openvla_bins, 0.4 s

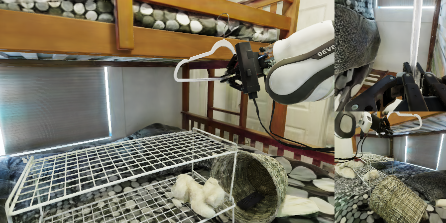R 212 -122 700, -49 14 86, -17 -98 6, 11. Camera 593, -1 -98 -21

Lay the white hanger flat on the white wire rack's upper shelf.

119 153 91 100 131 112 1
